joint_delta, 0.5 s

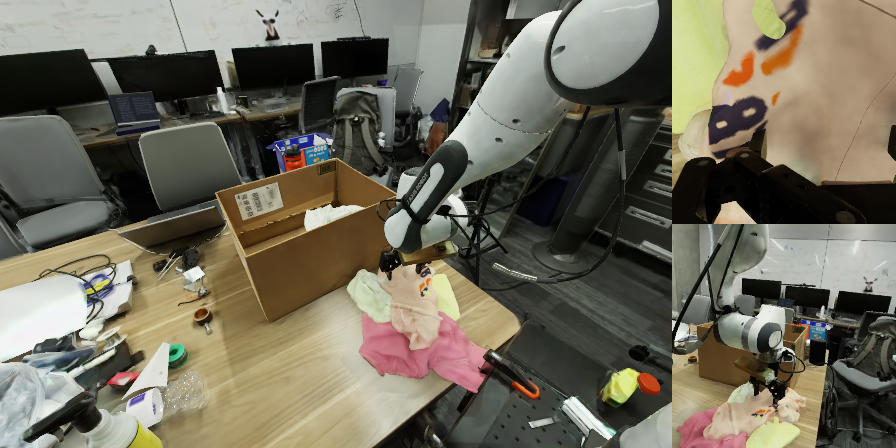R joints -17 30 1 -129 -2 160 13, 512 -140 58, 0 1 -100, 46 89 1, 83. Camera 177 342 677, 65 -48 -59, -63 -78 -6

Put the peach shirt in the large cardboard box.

R505531492520496509507501
